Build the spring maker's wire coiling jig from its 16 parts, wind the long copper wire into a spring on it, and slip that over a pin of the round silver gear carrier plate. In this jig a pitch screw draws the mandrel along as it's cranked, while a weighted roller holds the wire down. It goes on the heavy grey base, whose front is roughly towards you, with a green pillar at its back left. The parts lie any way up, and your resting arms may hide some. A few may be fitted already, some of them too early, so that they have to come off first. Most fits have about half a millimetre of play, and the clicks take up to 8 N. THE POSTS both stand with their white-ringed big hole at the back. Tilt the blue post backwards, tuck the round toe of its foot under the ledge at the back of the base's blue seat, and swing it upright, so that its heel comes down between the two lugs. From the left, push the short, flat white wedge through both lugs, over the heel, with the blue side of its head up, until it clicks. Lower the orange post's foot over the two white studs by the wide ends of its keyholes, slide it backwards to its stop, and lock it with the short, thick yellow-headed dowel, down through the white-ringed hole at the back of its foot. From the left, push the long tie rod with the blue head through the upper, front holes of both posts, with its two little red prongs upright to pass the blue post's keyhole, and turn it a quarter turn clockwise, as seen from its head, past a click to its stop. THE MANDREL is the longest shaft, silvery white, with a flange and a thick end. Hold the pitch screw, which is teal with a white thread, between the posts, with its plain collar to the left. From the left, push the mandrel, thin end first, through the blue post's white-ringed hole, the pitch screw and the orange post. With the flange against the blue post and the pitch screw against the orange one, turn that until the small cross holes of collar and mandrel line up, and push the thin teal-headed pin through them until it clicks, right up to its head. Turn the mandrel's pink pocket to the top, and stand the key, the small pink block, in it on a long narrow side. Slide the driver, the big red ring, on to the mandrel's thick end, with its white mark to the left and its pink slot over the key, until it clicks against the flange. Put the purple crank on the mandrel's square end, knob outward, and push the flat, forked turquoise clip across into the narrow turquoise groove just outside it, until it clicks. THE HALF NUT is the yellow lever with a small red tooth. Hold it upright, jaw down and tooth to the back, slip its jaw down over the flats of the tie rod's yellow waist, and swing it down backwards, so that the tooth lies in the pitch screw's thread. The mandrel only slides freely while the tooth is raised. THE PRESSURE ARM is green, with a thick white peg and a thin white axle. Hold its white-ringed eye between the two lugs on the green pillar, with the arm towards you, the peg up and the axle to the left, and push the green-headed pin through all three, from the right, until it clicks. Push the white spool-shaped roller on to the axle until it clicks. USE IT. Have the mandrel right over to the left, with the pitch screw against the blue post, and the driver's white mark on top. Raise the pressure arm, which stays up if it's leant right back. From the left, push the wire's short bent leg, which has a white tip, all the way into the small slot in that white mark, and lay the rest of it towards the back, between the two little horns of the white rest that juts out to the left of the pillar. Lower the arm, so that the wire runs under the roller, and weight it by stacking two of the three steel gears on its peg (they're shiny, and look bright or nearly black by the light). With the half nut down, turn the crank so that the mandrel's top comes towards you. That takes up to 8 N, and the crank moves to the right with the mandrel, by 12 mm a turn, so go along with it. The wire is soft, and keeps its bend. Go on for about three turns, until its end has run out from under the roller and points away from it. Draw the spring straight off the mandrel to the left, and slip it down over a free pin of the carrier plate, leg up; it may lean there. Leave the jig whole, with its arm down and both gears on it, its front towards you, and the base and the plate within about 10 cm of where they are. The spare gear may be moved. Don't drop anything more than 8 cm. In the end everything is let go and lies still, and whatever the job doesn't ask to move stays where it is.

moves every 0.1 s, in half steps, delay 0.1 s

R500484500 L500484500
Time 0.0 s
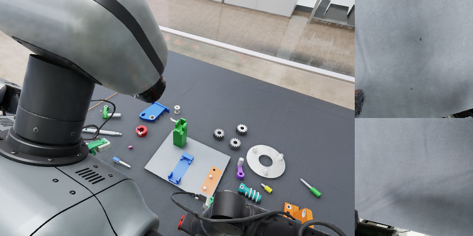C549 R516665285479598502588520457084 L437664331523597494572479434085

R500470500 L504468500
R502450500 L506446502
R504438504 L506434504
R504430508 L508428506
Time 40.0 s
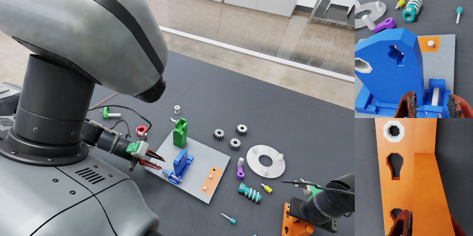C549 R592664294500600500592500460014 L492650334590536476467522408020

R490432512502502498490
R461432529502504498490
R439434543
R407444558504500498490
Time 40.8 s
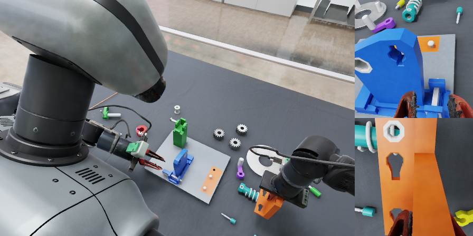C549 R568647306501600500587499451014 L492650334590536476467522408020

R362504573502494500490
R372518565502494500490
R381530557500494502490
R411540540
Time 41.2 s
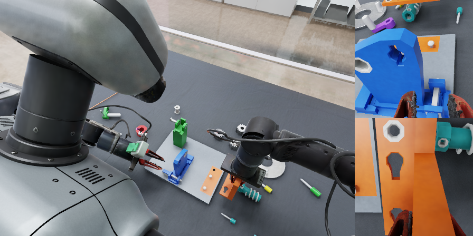C549 R545649318502600501586499449014 L492650334590536476467522408020

R433546530500496500490
R462540513
R478532501
R490516498
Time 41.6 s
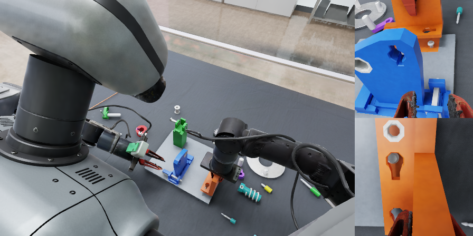C549 R535657323501600501587500450014 L492650334590536476467522408020

R496506498
R500500500
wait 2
R500496502
hold
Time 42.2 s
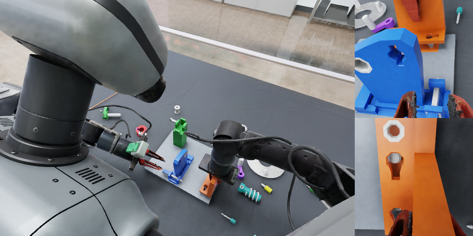C549 R534658323501600500587499450014 L492650334590536476467522408020

R498502502
R498506502500498502490
R498514500
R498518500
R498520498
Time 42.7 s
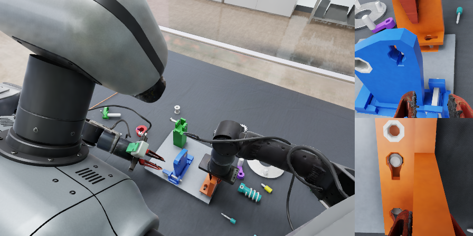C549 R534659323501600501587499451014 L492650334590536476467522408020

R496520498
R496520498
R496520498
R496520498
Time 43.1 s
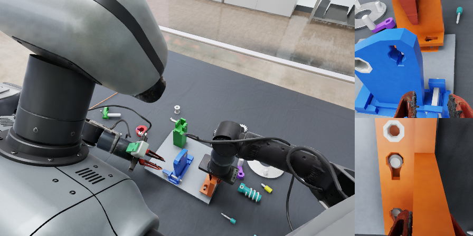C549 R534660324501600501588499452014 L492650334590536476467522408020

R496520498
R496520498
R496520498
R496520498
R496520498
R500504498
R504490500500500500490
R498490498500502500490
R494490496
R496492498
R498494500
R500494502
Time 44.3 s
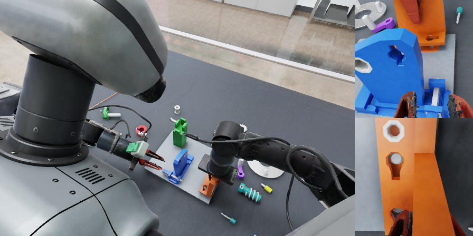C549 R534659323501600501587499451014 L492650334590536476467522408020

R500496502
R500496502
R500496502
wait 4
R498502496498504502490
R498506492498506504490
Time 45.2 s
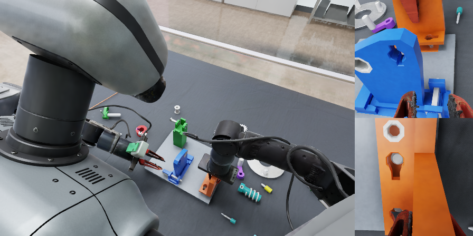C549 R534659323501600501587499450014 L492650334590536476467522408020

R498512498
R500520502500500500490
R500524500
R498524498
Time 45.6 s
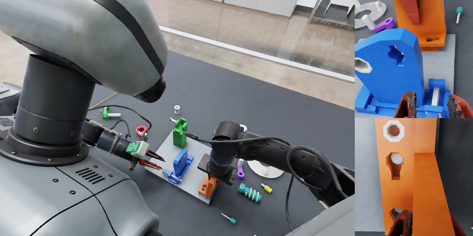C549 R533660323501600501586500449014 L492650334590536476467522408020

R496516498
R496510498
R498506498
R498506498
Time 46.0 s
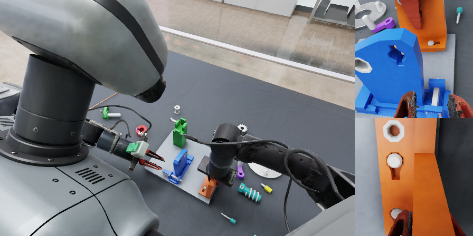C549 R533662323501600500586499449014 L492650334590536476467522408020

R498504500
hold
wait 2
R500500500500500502514
R500500500500500500508
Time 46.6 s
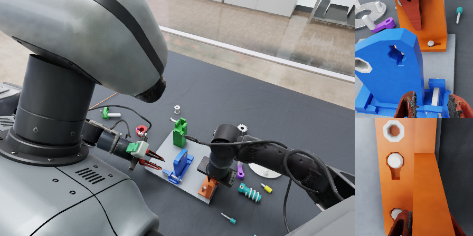C549 R533662323500600500586500450014 L492650334590536476467522408020

R502500500500500500506
hold
R504482496
R508464496498502498500
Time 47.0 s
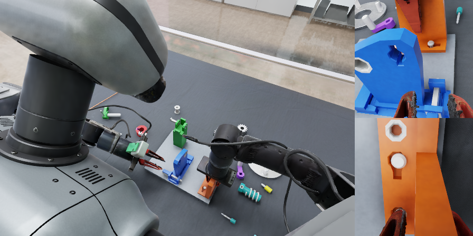C549 R533662323500600500586500450022 L492650334590536476467522408020

R508444500
R510432504
R510436504504500498478
R512444504506502498478
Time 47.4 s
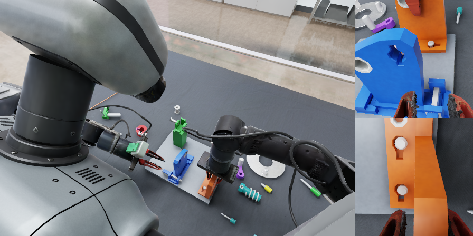C549 R532654322499600498586500449022 L492650334590536476467522408020

R520444494506502500487
R532438489508502498487
R549424475514502498487
R559414463518504498490
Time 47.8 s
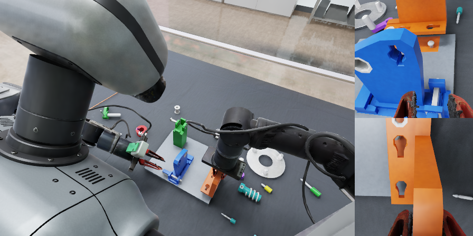C549 R535643320499600502587502450014 L492650334590536476467522408020

R563416452524506499490
R563426452528508497490
R545454447528510499490
R533478451528510501490
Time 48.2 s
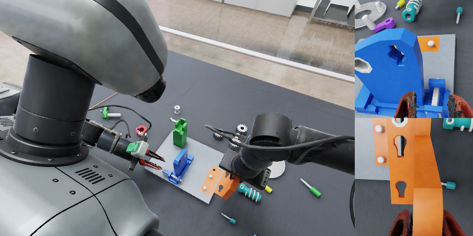C549 R543630311499599516586509450014 L492650334590536476467522408020

R509508454526508503490
R497530460524510503490
R475560467520506504490
R461580475518504504490
